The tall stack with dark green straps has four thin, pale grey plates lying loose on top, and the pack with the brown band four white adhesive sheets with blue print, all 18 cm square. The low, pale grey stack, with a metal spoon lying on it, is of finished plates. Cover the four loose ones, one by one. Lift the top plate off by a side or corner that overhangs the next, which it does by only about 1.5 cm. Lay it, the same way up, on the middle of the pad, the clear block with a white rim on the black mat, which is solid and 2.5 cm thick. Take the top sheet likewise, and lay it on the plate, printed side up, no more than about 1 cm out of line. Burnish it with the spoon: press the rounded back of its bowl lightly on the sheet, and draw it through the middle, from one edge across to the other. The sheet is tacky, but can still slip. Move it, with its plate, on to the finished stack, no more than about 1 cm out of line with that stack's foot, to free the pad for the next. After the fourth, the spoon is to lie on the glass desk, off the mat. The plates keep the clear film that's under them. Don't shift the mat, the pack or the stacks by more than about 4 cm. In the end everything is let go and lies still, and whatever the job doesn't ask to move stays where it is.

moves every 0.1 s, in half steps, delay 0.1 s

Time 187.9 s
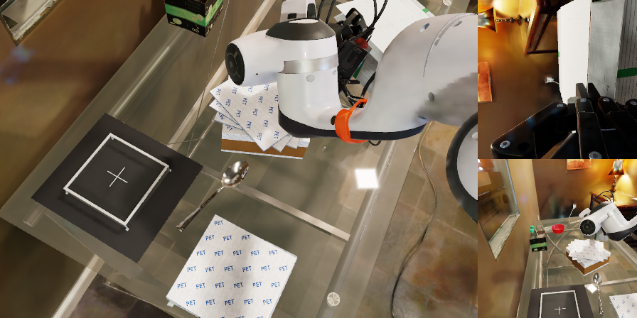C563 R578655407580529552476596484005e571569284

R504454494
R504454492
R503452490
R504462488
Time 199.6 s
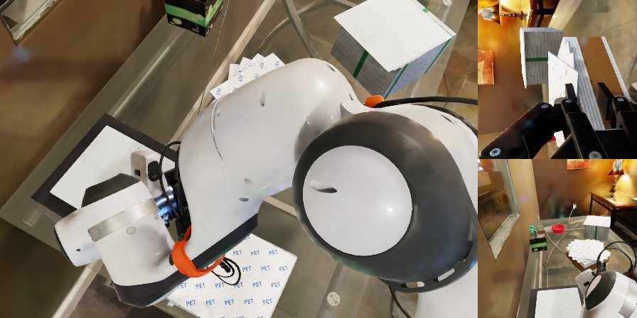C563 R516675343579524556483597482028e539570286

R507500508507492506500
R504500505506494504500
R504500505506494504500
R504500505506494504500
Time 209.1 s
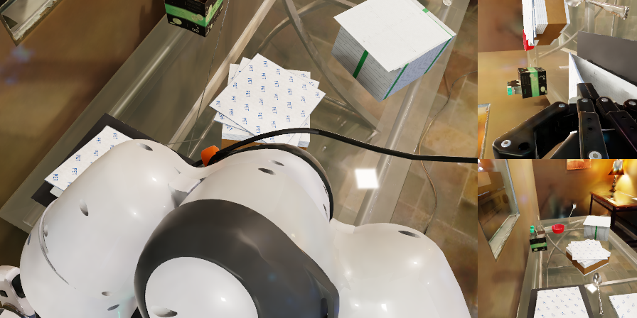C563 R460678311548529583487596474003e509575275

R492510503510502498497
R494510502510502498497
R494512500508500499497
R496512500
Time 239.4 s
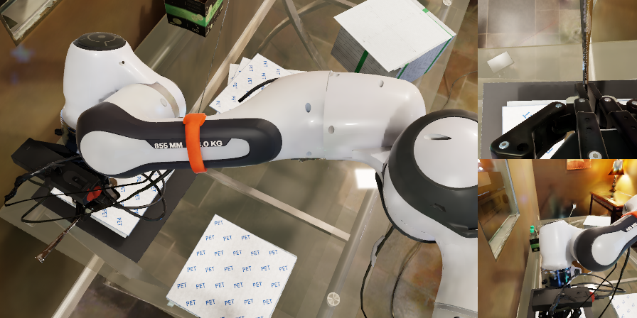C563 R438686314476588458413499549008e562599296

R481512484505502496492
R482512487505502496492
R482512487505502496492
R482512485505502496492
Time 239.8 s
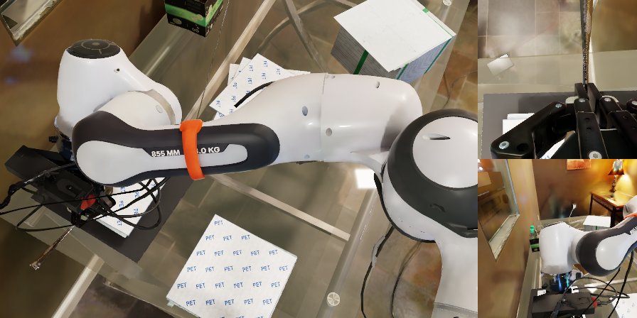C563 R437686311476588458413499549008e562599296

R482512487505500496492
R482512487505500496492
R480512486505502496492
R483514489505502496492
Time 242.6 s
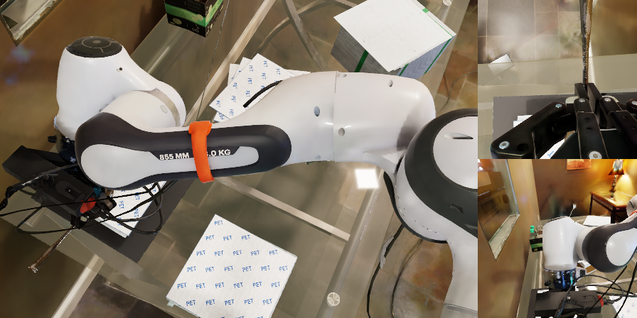C563 R442681311475589461414498551008e569596294

R655470545512516487492
R660488545516518486492
R658500546518518485492
R651512544520518484492
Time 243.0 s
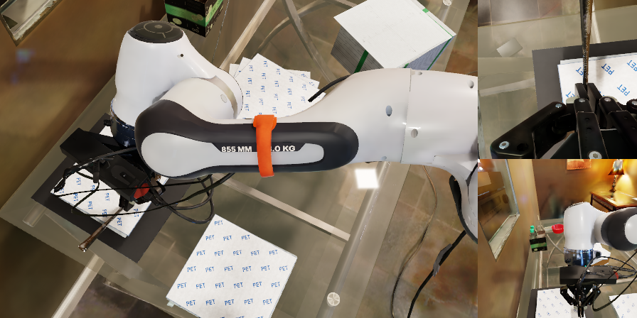C563 R463680318477591467418500558008e583591289

R643520547520520486492
R629528548519518487492
R621536549517516489492
R600542544514512493492
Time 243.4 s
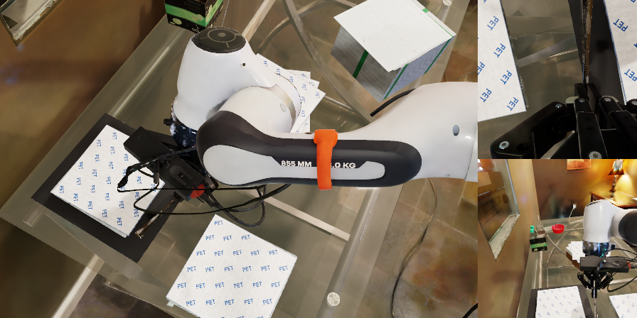C563 R486685325481595476424501565008e596587281

R583544540512510493492
R554542531509504497492e508486488
R535540525508502499492
R514528520506498500492
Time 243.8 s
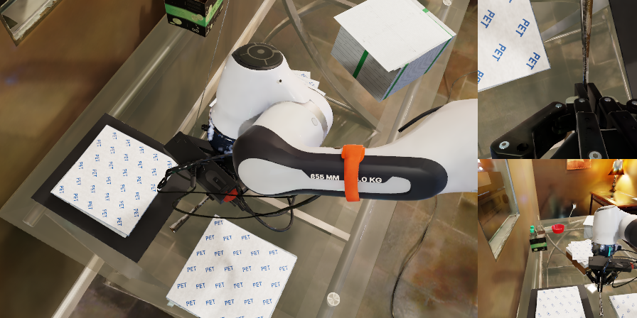C563 R500695329482596480429501570008e601587277

R505518519506496500492
R498504518506494500492
R494496517506494500492
R494496517506494500492
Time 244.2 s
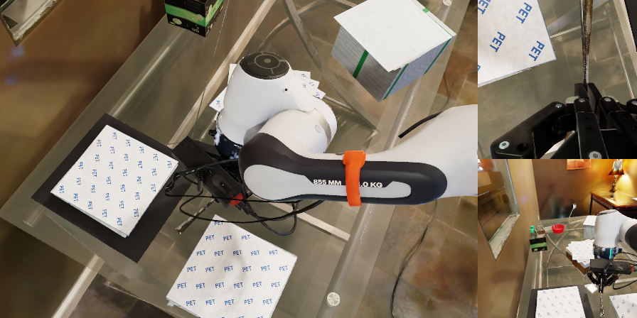C563 R502698329482596480429501570008e602588276

R494496517506494500492
R494496517506494500492
R494496517506494500492
R495496515504496500492
R499496513
R500498511
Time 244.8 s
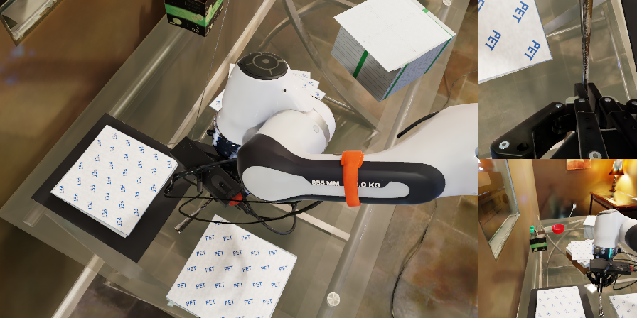C563 R501698330482597482427499569008e601587277

R501498508
hold
hold
hold
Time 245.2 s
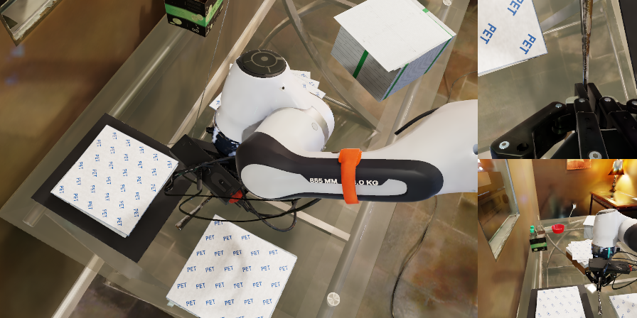C563 R501697332483597483427499569008e600586277

R499500496
R499500496
R499500496
R499500496
R499500496
R499500496
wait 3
R497498499500500500520
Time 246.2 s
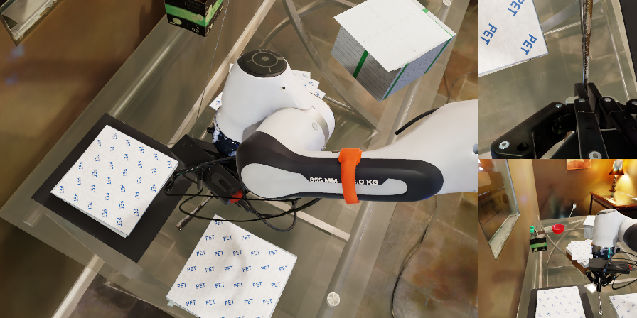C563 R501698332483597482427499569008e600586277

R497498499500500500520
R497498499500500500520
R497498499500500500511
hold
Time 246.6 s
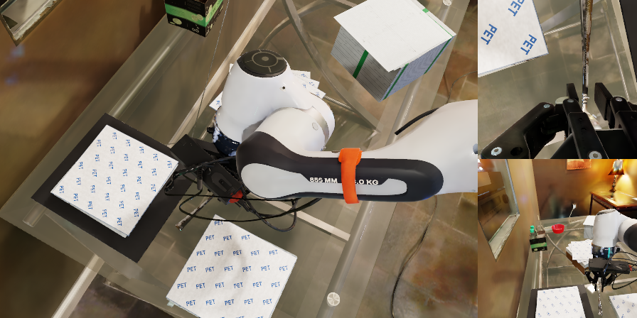C563 R501698332483597482427500569026e600586277

hold
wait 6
R499488498
R497476499
R482454496500494496500
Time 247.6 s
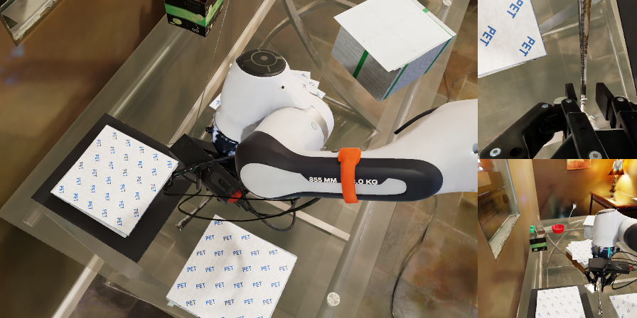C563 R500697332482597483427499569027e600586277

R471438491503486490500
R455438489507472478500
R442444487512458468500
R437456491514450458500
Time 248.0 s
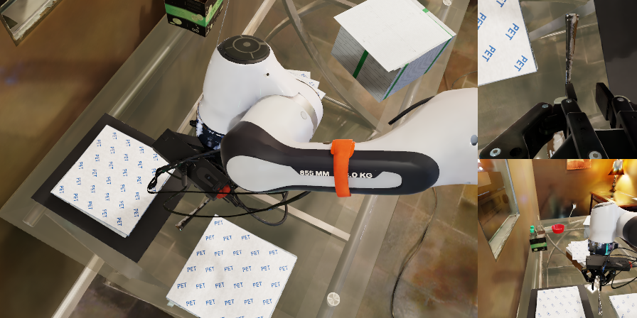C563 R492688329487598483420500561027e594583280

R438464500517444455500
R448468509519442454500
R457472516521440454500
R465476521522440456500
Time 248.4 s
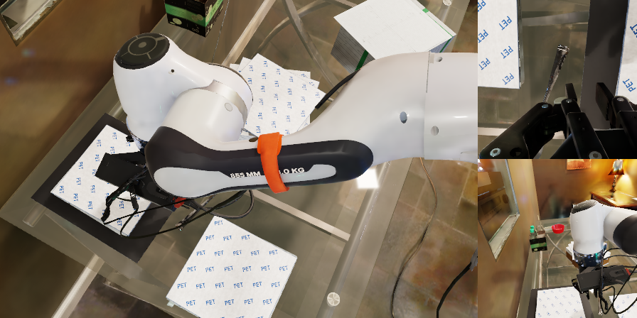C563 R479683324510599489407514535027e576577286

R469482524524440455500
R469486526522440456500
R469486526522440456500
R467484525522440456500
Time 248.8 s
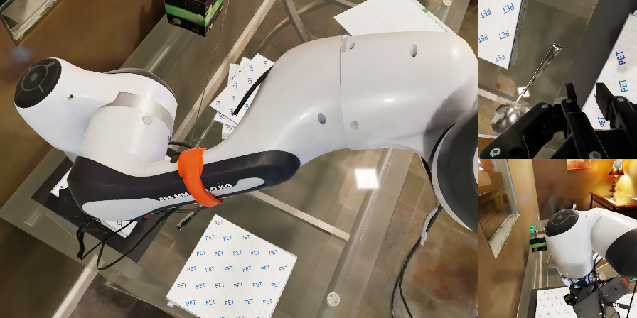C563 R471680323530595503405530507027e558573288

R464484524524440455500
R463484522524440455500
R461484521524440455500
R460484519522440456500
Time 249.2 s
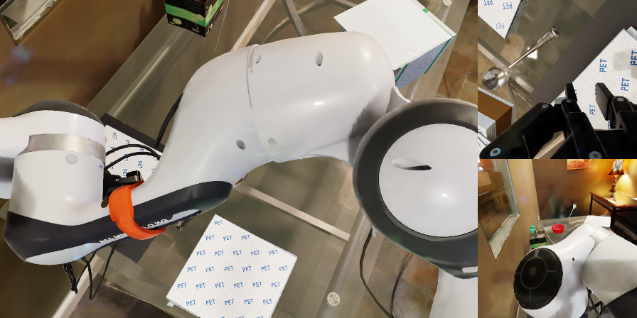C563 R463679321543588521412546485027e543572287

R457484516523440457500
R455488512523442457500
R452490509523442457500
R448494502523442457500
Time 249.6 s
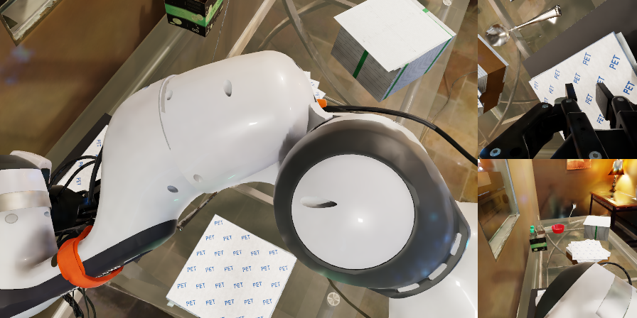C563 R454679318549575545433565464027e527573284

R444496497521442458500
R442502492520446461500
R440508488519450465500
R445516489517460470500
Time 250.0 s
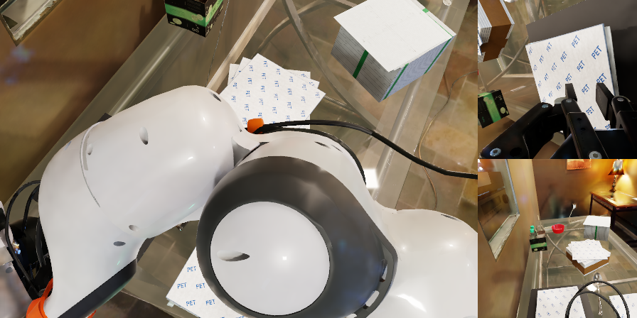C563 R444679314545562564458578454027e515574279

R446524488514468475500
R456532497510480481500
R464540507506488487500
R480538520504496492500
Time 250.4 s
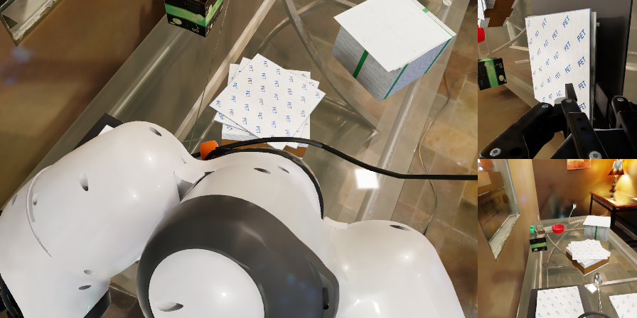C563 R438681309541556572471583453027e508576275

R493534528504498494500
R500524528505500496500
R500518523
R498512518
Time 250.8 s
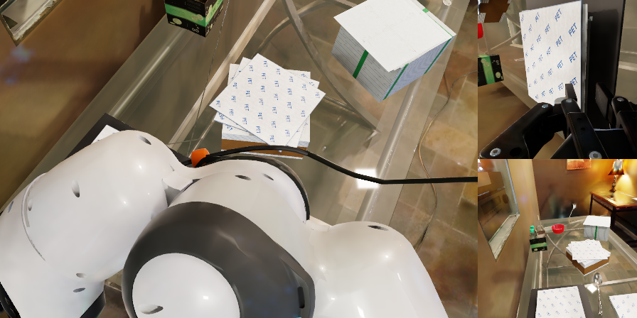C563 R437685311542555573472584453027e505580275

R497510516
R497510516
R498510511
R498510507
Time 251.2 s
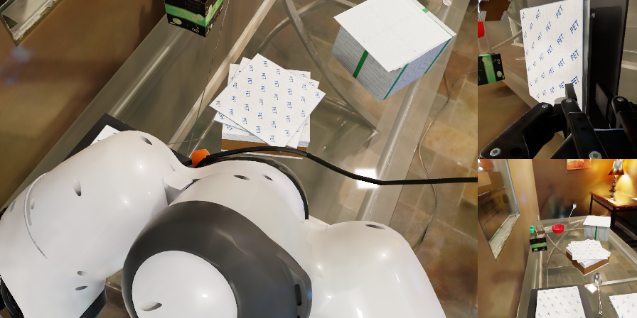C563 R436685312541554573473584454027e505580276

R499504503
hold
R498496501
R498496501
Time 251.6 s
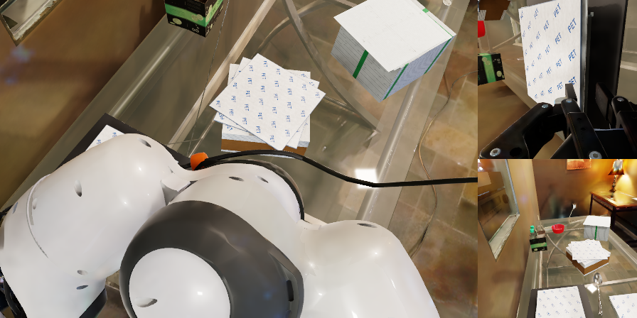C563 R436686312542553574474585454027e505582276

hold
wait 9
R508506510
R515512522
R521520533497498499500
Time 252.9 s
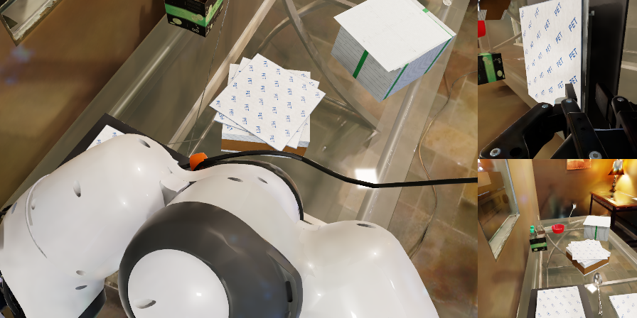C563 R436686313542552574474585454027e505582276

R524528540
R518530538
R516530530495498504500
R509526518495498504500
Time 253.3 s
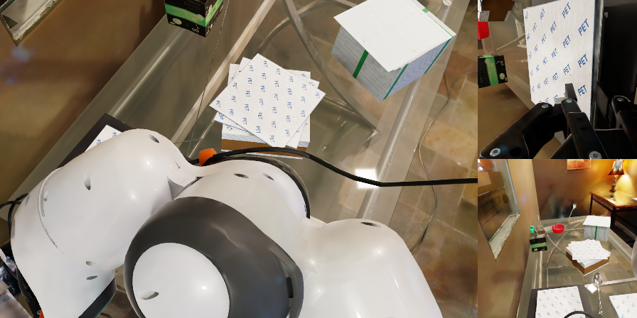C563 R440688319544551574476586455027e506583277

R503522508495496504500
R499520503495496504500
R497520499495496504500
R497518497495498504500
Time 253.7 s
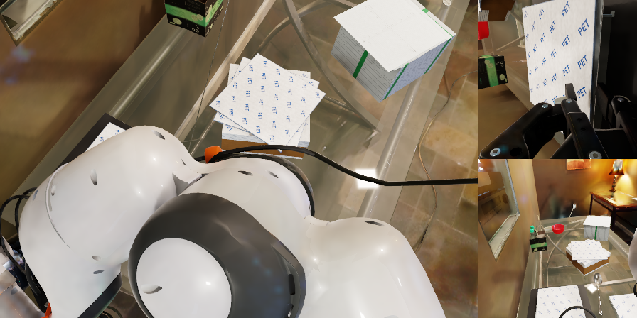C563 R441689321544551574476586456027e507583278

R497518497495498504500
R497518497496498506500
R499516498495498504500
R502512499497498503484
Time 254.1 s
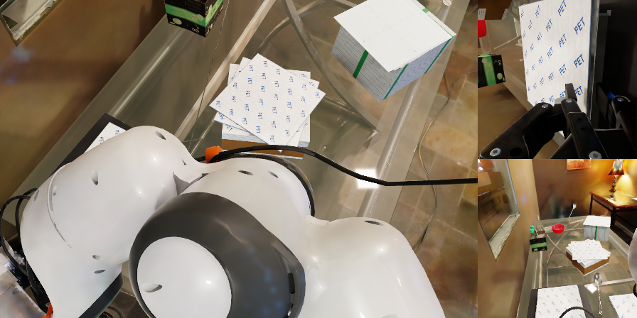C563 R441691321543552574475586455027e507583278

R502506499497500503484
R499500498499500503487
R498498494
R498502494
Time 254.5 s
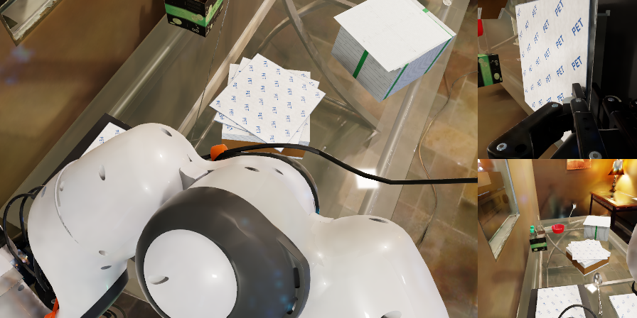C563 R441691321542552574475585454013e508584279

R498502494
R498502494
R498502494
R498502494
R498502494
R499502496
R499500496500500500487
R499498498500502500487
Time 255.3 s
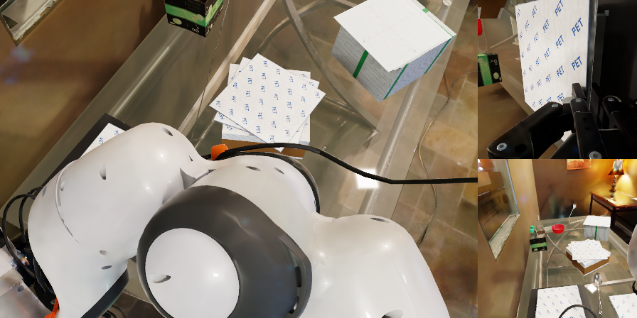C563 R441691321542553574475585453013e508584279

R499496498500502500487
R499494498
R502482499506502498490
R503472501512502493490
R506460504519502489490
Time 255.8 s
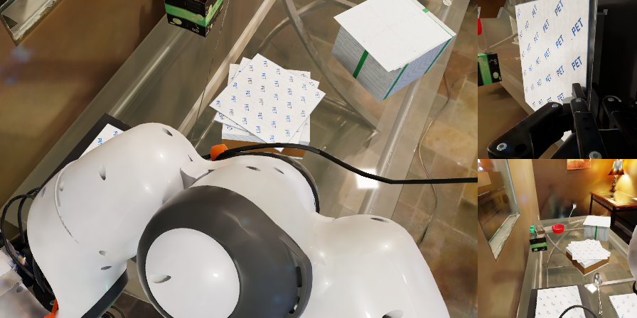C563 R440691320541553574475585453013e508584279

R507448508527502486490
R506440511530502483490
R508438516532502482490
R508434521534502483489
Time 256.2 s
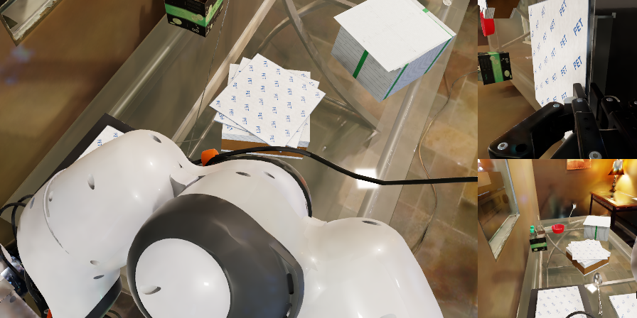C563 R441688320543546577479589459011e506584277

R507432525534502483489
R505428524529502487490
R502424523522502490491
R501422521519504493491
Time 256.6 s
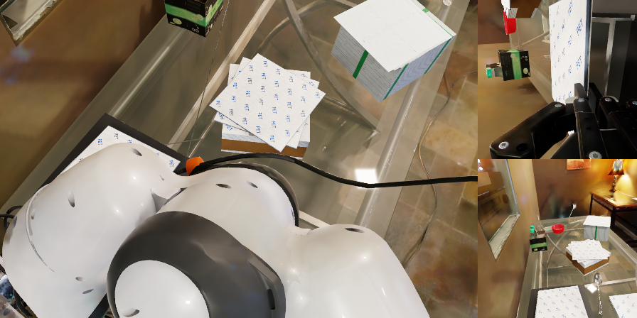C563 R442683320545536582484593468008e503583275

R503420518515504494492
R503432514512502493492
R505444509510502492493
R508454505509502490493
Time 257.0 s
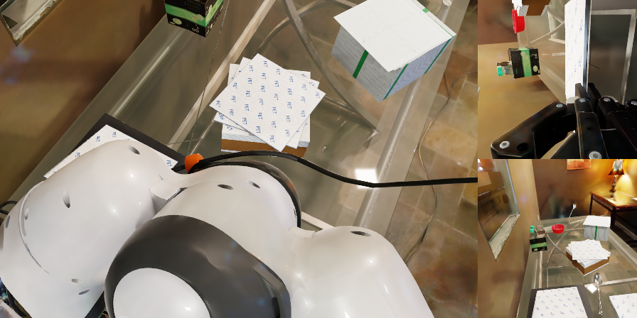C563 R441678322545534583483594470006e503581274

R510460505507504491493
R510460505507504491493
R510460505507504491493
R508464504507502491493
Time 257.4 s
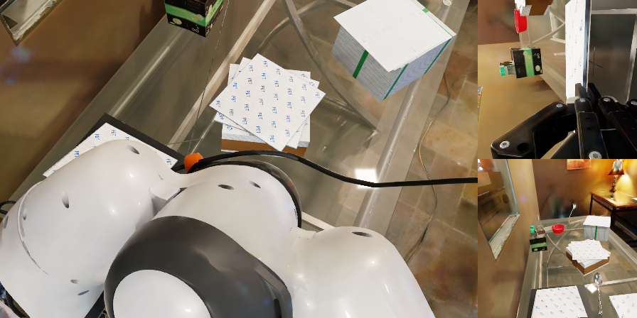C563 R441677322545533583483594471006e503581274

R505474502504502494493
R503486503
R503496503
R503502503
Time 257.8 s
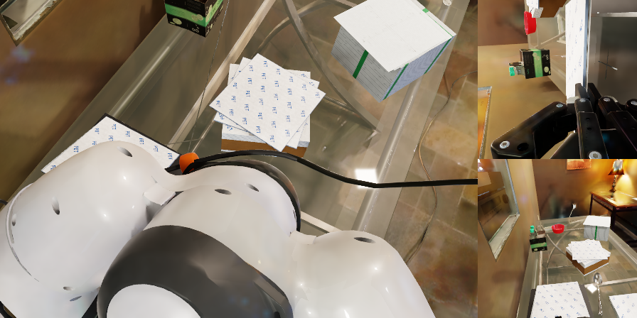C563 R442673322547530583486595474006e502579272

R501506502
R500506500
R497506499
R497504499
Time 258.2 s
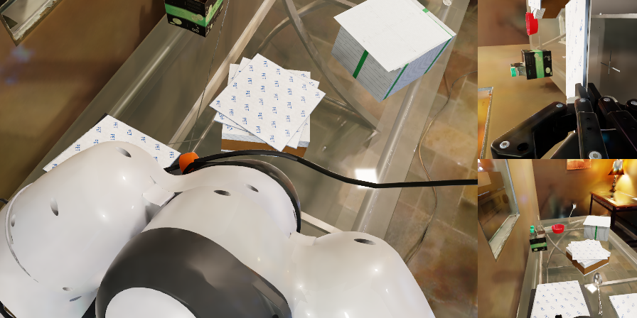C563 R442672323547529583486596474006e503578272

R497504499
R497504499
R497504499
R497504499
R497504499
R498504501
R498504501
R498504501
R498504501
R498504501
R498504501
R498504501
R504498499
R509490495
R537488484
R564488472
R606492458502508499493
R639492449504516500493
R644488446506532500493
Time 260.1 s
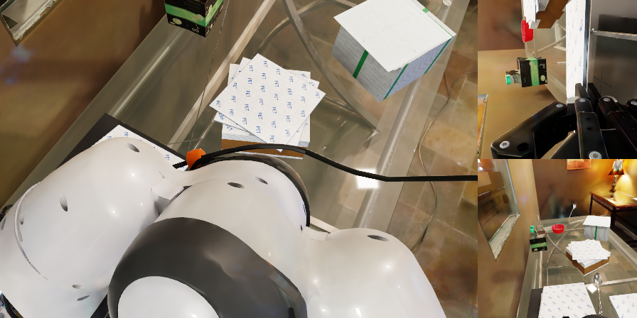C563 R452675317551532580486595471006e505577274

R635486450509544501493
R611480459509556501493
R589480465509562501493
R571482472508568499493
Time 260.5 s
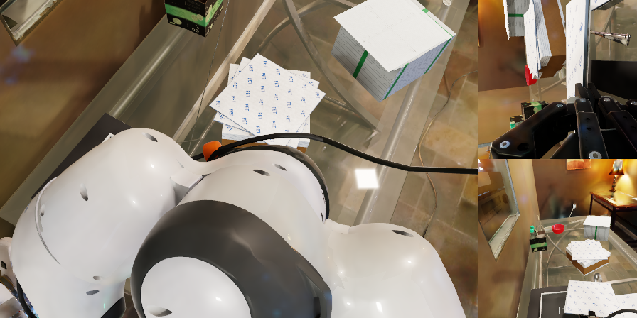C563 R468675311567531567481595476006e508576275

R559490474506572500493
R553500476506574498493
R549504477505576496493
R545504479505576496493
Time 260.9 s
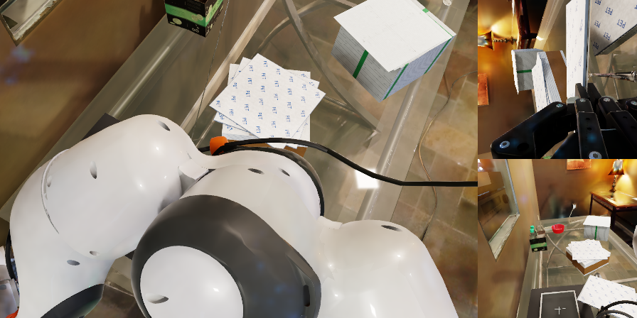C563 R478673306588531537473595486006e508580277

R541504478505576496493
R539502479504576494493
R538498477504576494493
R537498478504576494493
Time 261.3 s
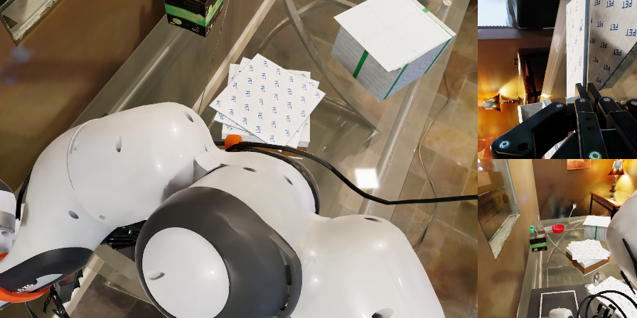C563 R483674304595530503470595497006e509587281

R537498478504574494493
R535498479504566492493
R535498479504560492493
R537504478503548490493
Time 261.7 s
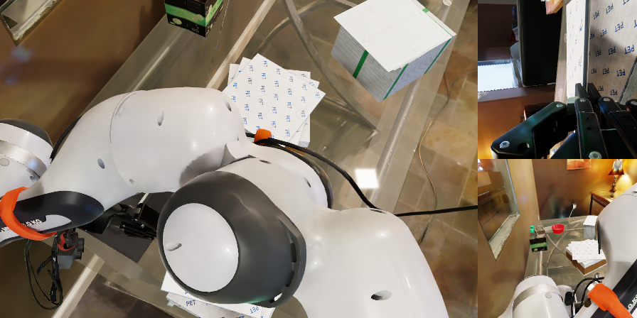C563 R488674301590531470470595507006e513592285

R538508477501536491493
R535520479501522491493e524508512
R531532480504512492493e514508510
R522534483504506492493
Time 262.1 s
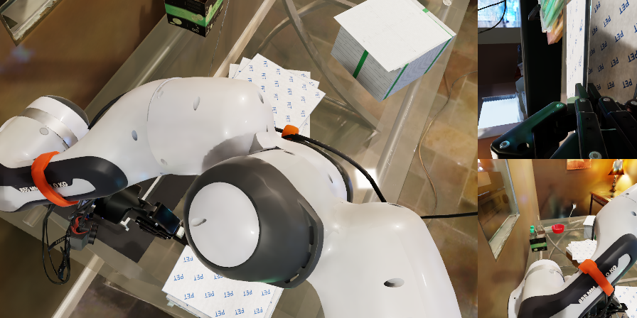C563 R492677299585529457472596510006e517594288

R516528486504502494493
R513516489504502494493
R510508492504502494493
R508506493505500496493
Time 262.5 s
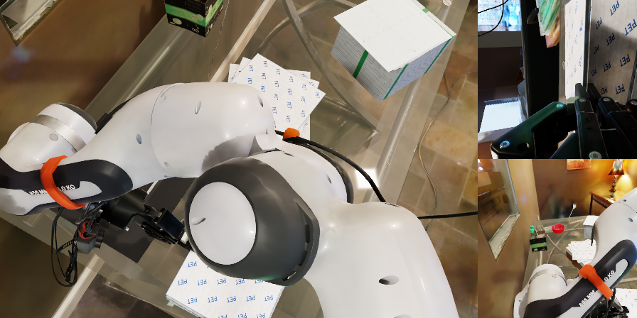C563 R493680298585528456474596510006e518596288

R508504493505500496493
R508504493505500496493
R509504495505500496493
R507504495
R506502498
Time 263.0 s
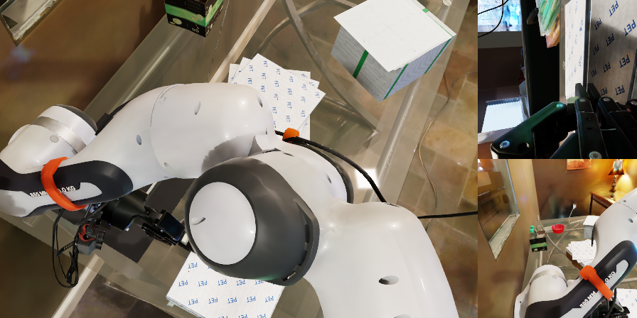C563 R494681298586528456475596512006e518596288

hold
hold
hold
hold
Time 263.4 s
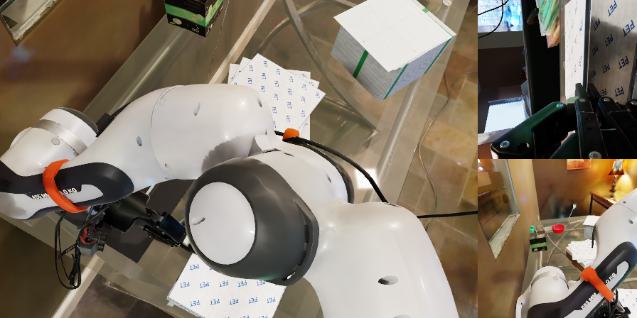C563 R494681297586527456476596512006e518596288

hold
hold
hold
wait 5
R500500500500500500521
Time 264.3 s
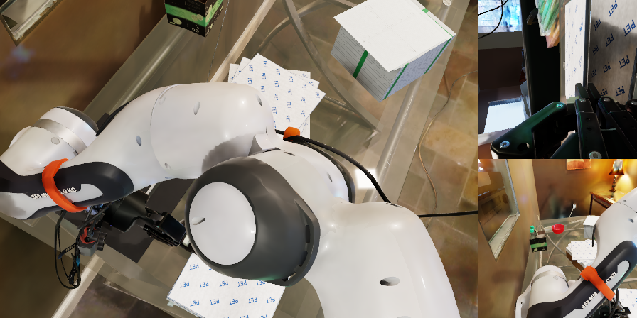C563 R494681297586528457475596513006e518595288

R500500500500500500521
R500500500500500500521
R502496499499500498513
R503496501
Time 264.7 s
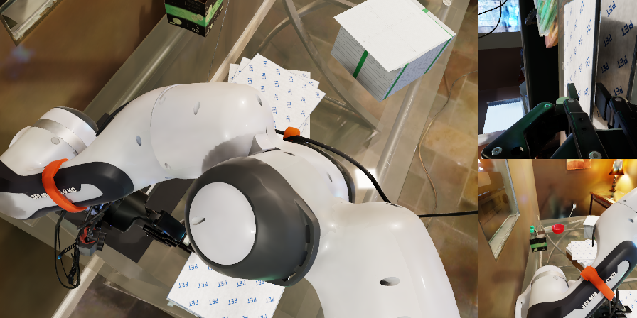C563 R494681297585528457475596513026e518595288

R502496499
R502496499
R502496499
R502496499
R502496499
R502496499
R502496499
R502500499502500506500
R502504499506500515500
R502510499512500526500
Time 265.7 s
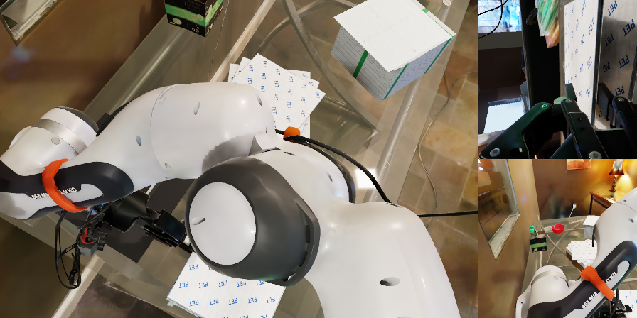C563 R494681297586528457475596513028e519594288

R502514499517500534500
R506514498519502540500
R508514499522502543500
R508514499523500538500
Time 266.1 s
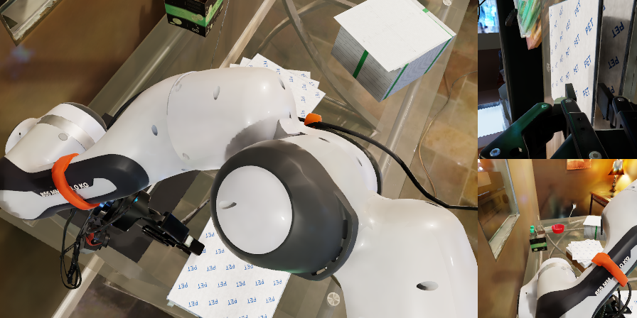C563 R493683297580543458461590518028e525587289

R508512499521498535500
R506510500517498523500
R503508501514498514500
R498508505512498508540
